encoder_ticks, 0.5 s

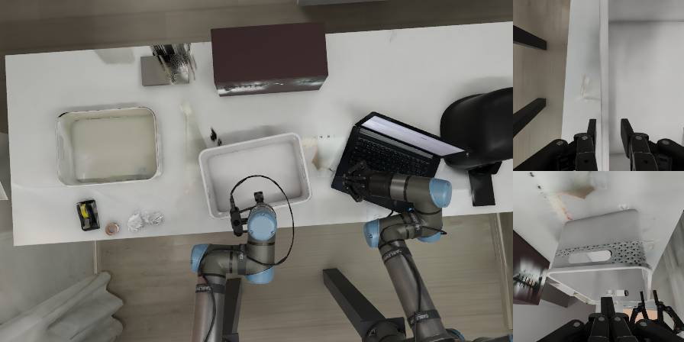R joints -82 -107 -106 -27 138 121, 611 -150 248, 20 77 -61, -98 20 -7, 0. L joints -98 -100 -102 -64 89 -104, 534 99 176, 8 0 -100, 99 10 8, 30. Camera 611 111 1552, 4 -1 -100, -9 -100 0
1120,826,841,1739,3617,3429,0,936,911,883,1325,3065,869,30

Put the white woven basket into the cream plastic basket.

1120,826,841,1739,3617,3429,0,937,889,857,1373,3065,870,0
